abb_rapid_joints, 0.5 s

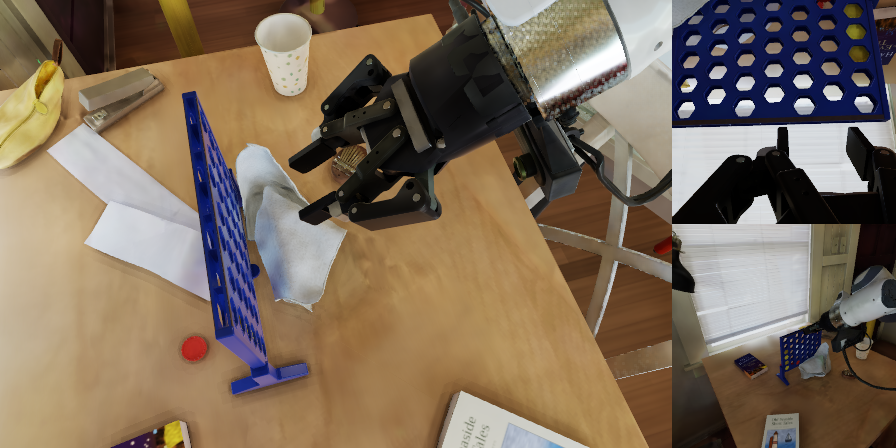R joints -148 2 143 -136 -105 158 122, 608 -67 284, 69 -41 -60, 51 86 1, 47. Camera 714 81 587, -30 -32 -90, -73 68 -1
MoveAbsJ [-147.6,1.7,142.9,-135.9,-105.3,157.6,122.5], vmax, fine, tool0;
g_MoveTo 47.4;

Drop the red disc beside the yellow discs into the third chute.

MoveAbsJ [-148.2,5.3,142.6,-138.6,-99.2,159.5,112.9], vmax, fine, tool0;
g_MoveTo 46.7;
